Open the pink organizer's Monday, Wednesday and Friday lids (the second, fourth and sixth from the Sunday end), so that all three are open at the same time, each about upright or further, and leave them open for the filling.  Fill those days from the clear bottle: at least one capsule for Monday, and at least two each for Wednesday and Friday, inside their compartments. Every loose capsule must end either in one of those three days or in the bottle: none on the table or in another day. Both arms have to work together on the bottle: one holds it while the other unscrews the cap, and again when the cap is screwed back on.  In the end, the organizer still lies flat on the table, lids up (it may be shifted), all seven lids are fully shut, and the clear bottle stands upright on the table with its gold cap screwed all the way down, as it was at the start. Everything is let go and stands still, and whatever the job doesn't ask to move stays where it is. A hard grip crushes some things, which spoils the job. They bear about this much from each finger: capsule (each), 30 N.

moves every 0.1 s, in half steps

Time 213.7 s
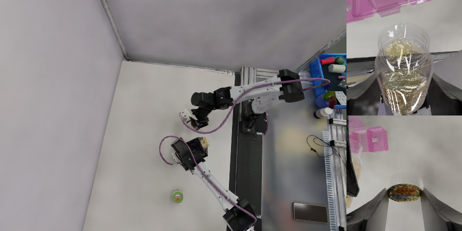C574 R531740299450573453453523585039 L543746280530586540453476585051

L499510496
L499510496
L499510496
L499510496
L499510496
L499510496
L497508497
L497506497
L496506498
L499506499
L499506499
L500506500
L499506499
L475504490500500497490
L449500478500500494490
L478498490
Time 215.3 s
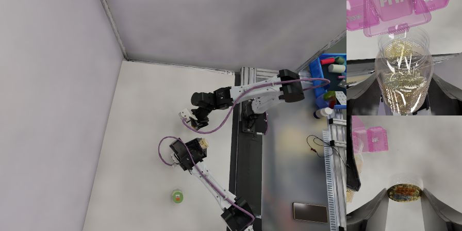C574 R531740299450573453453523585039 L541747279531587539452479585051

L511492506
L515486505504504499490
L506484500504506499490
L480478496506504500490
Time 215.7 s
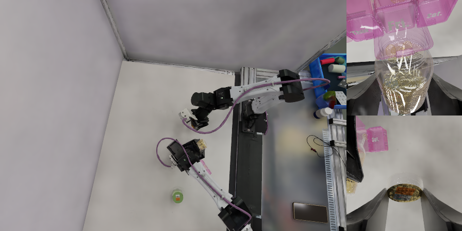C574 R531740299450573453453523585039 L540749278532587538451480585051

L478478496506504500490
L491480502507502502490
L508488506
L522492510
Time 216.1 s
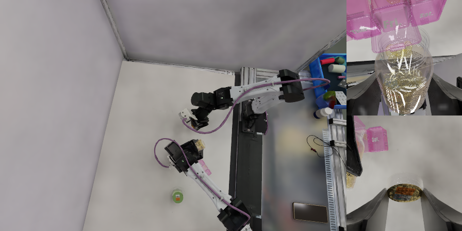C574 R531740299450573453453523585039 L538748277531587539451479585051

L522490510
L526486514506502500490
L527482519507504502490
L529478520507504502490
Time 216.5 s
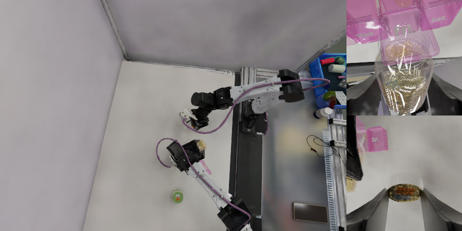C574 R531740299450573453453523585039 L541750278533587537451482585051

L522474518508502503490
L516474515508502503490
L511474512508502503490
L508470509508502503490
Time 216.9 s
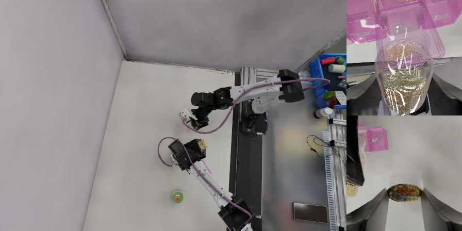C574 R531740299450573453453523585039 L542750279533587537451482585051

L508470509508502503490
L508470509508502503490
L508472509508502503490
L505472509508502503490
L504480507507500502490
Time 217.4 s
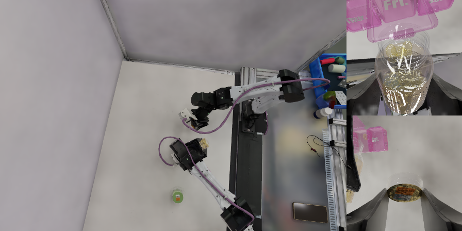C574 R531740299450573453453523585039 L543747279532586540453478585051

L500492503
hold
L499508499
L499506499
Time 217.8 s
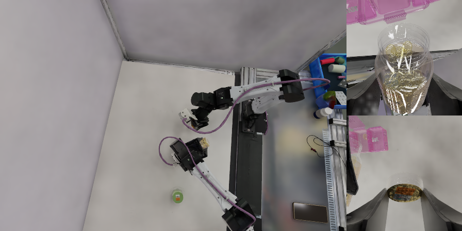C574 R531740299450573453453523585039 L543746280532586541452477585051

L499506499
L499506499
L499506499
L499506499
L499506499
L499506499
L499506499
L499506499
L499506499
L499506499
L499506499
L499506499
L500506500
L500506500
L500506500
L475504490
L452506481
L481504493
L512494505
L511486504
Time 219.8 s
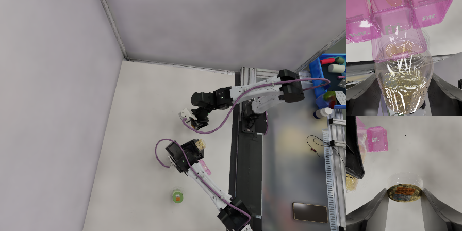C574 R531740299450573453453523585039 L540749278533586540450479584051

L497484497
L472474493504504504490
L472474493504502504490
L486476499
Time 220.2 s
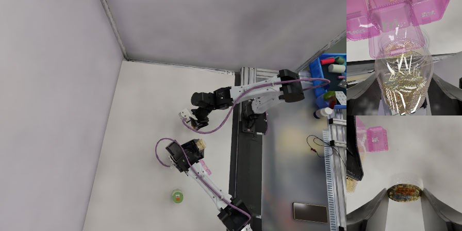C574 R531740299450573453453523585039 L539748278532586541451478584051

L504486502
L518488505
L521488506
L525488507
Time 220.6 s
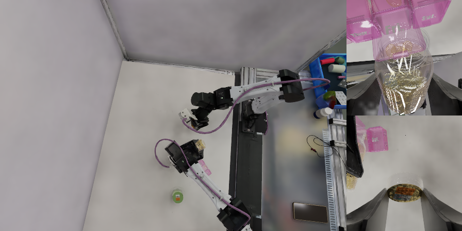C574 R531740299450573453453523585039 L539749278532586540451479584051

L528486510
L526480514
L520474514504502504490
L513472512504502504490
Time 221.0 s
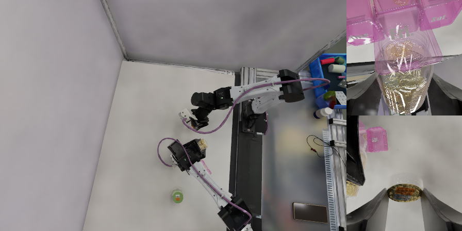C574 R531740299450573453453523585039 L542750279534586539451480585051

L509470508504502504490
L505470506504502504490
L505470506504502504490
L505470506504502504490
L505470506504502504490
L504472504504502504490
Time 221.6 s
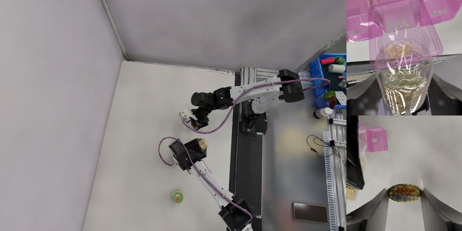C574 R531740299450573453453523585039 L543749280534586539452480585051

L500474503
L497484500
L497494500
hold
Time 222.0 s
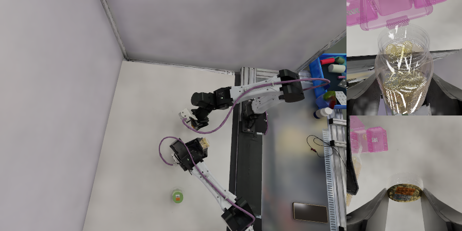C574 R531740299450573453453523585039 L544746280533585540452478585051

L496504501
L496504501
L497506500
L497506500
L497506500
L497506500
L499506499
L499508499
L499506499
L499506499
L499506499
L499506499
L500506500
L499506499
L500506500
L500506500
L475502490500500497490
L450500480500500494490
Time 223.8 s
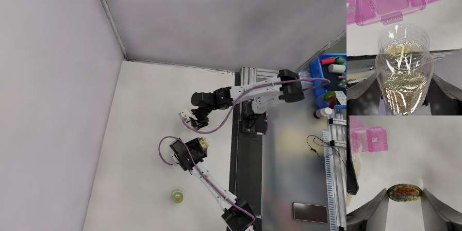C574 R531740299450573453453523585039 L542745280532585541453477585051

L478500490
L516504500502500493490
L522504494501502492490
L509502489502504493490
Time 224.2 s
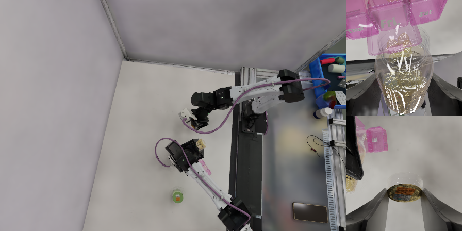C574 R531740299450573453453523585039 L539748279532586540451479585051

L484486490504504496490
L484484490504504496490
L497488497504502496490
L516498500503502495490
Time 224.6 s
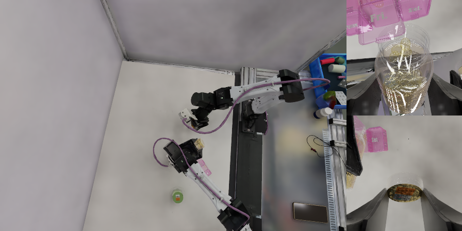C574 R531740299450573453453523585039 L537745279531586541451477584051

L530504503502504493490
L531504502501502492490
L532498506503502495490
L536496511503502495490
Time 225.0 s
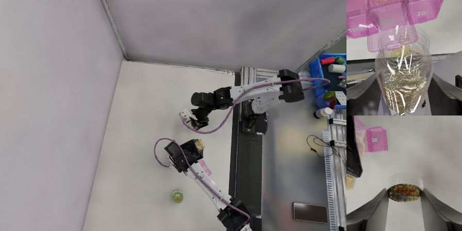C574 R531740299450573453453523585039 L539747278532586540451479585051

L536492511504502496490
L529486512506502498490
L522482510507502499490
L515478508507502499490
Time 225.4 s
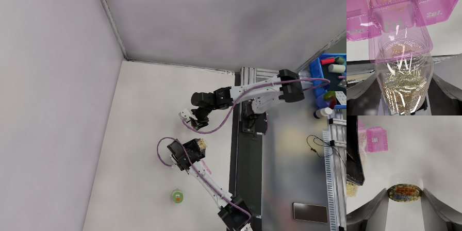C574 R531740299450573453453523585039 L541749279533586539451481585051

L512478505507502499490
L514478504507502499490
L514478504507502499490
L514478504507502499490
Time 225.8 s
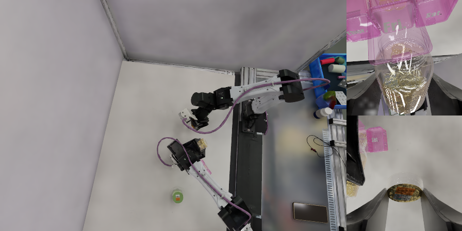C574 R531740299450573453453523585039 L541749279533586539451480585051

L514478504507502499490
L510478505507502499490
L507484505
L503494503
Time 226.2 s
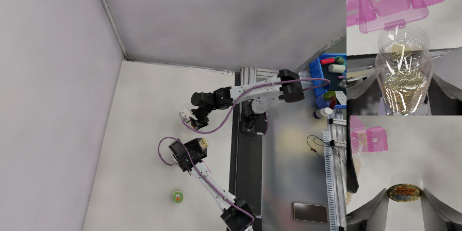C574 R531740299450573453453523585039 L543746280534584542452477585051

hold
L499506499
L499506499
L499506499
L500506497
L500506497
L499506499
L499506499
L499506499
L499506499
L499506499
L499506499
L500506497
L499506499
L499506499
L499506499
L499504499
R479490519506502492490 L501506499494500508490
R458482537512504484490 L503506500490500516490
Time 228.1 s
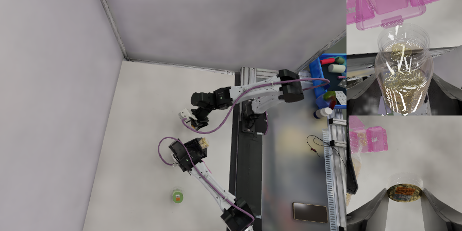C574 R530741300452574453454524586039 L543746280533584542452477585051

R437470553520506477490 L506508500487500525490
R452472548517506483490 L506504500489500523490
R478480541515504484490 L506498500488500532490
R499490533514502482490 L499490501489498542490
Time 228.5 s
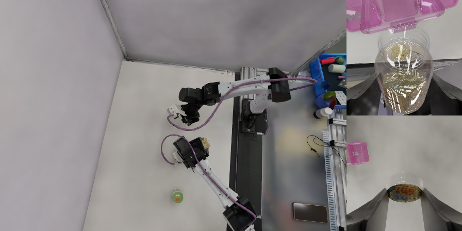C574 R521737305455580460458521588039 L545750280528590534455481587051

R494488532514502482490 L490482509490500552490
R482486534512502484490 L483468523494502559490
R481484536512504484490 L468460539500506567490
R482484534512504484490 L455456548504508568490
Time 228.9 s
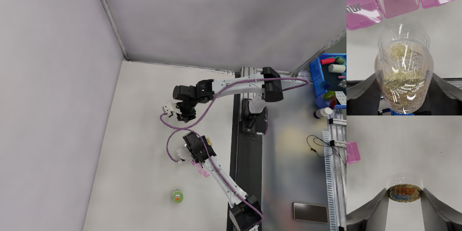C574 R517736309460584464461519590039 L548752281510596526463480590051

R485484535512504484490 L443448559510510571490
R487484533512502484490 L437440564511514573490
R488486535512502484490 L438442566511516573490
R489486533514502485490 L439448564508516573490
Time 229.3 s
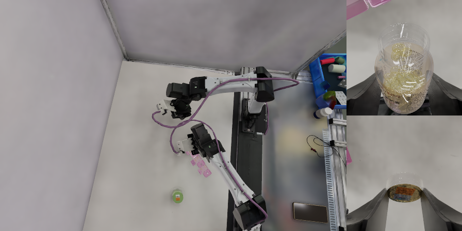C574 R512734313464588469463517591039 L544748288487595528476470592051

R492488534514504485490 L439456564508516573490
R492486534512504484490 L439462564505516573490
R489486533512504484490 L437468564505514573490
R489486533512504484490 L435470565505514573490
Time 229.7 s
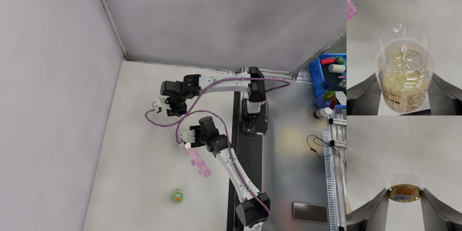C574 R508732316468591474466515593039 L540746295466589531494465593051

R494488532514504482490 L434470564507514574490
R498488531514504482490 L434466564507514574490
R501490531515504484490 L431468564508512576490
R502492530515504484490 L431474558507512574490
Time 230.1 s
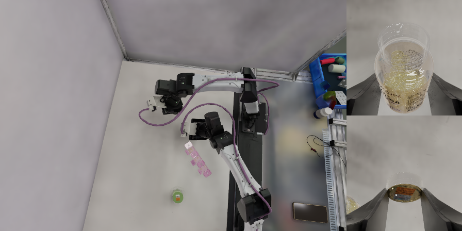C574 R505731319472594479468511594039 L534744302447576537513464592051

R504492531515504484490 L433484551505512573490
R501490531515504484490 L432490547505510573490
R501490531515506484490 L432488547507510574490
R502492530514506482490 L432482550510510574490
